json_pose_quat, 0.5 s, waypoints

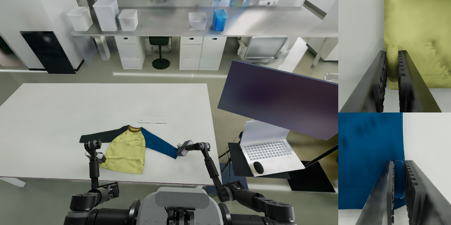R 606 -13 28, 33 49 -81, 83 -55 0, 9. L 468 642 21, 0 0 -100, -23 -97 0, 10. Camera -71 23 1336, 64 4 -77, 4 -100 -1
{"right": {"position": [0.606, -0.013, 0.028], "rotation": [0.144, -0.838, -0.451, -0.272], "gripper": 0.009}, "left": {"position": [0.468, 0.642, 0.021], "rotation": [0.000, 0.993, -0.114, 0.002], "gripper": 0.010}}

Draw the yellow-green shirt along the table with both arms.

{"right": {"position": [0.595, 0.013, 0.026], "rotation": [0.150, -0.840, -0.443, -0.275], "gripper": 0.000}, "left": {"position": [0.468, 0.671, 0.022], "rotation": [-0.002, 0.995, -0.101, -0.001], "gripper": 0.000}}
